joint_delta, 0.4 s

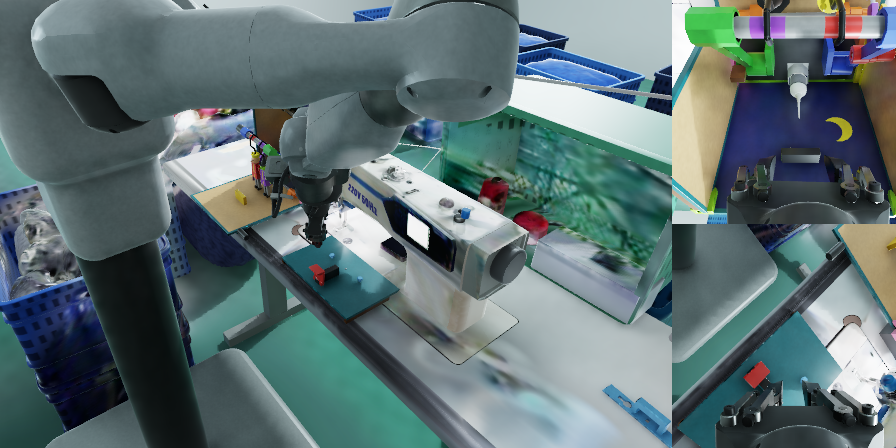R joints 45 33 -115 130 -3 -22 -26, 331 -108 111, 25 33 -91, 60 68 42, 24. L joints -48 -40 114 -117 60 12 46, 537 233 194, 71 -1 -71, 1 100 0, 56. Camera -124 -763 711, 50 65 -58, 80 -61 0

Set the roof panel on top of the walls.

R527626506445481561405501 L491506502489500497507501
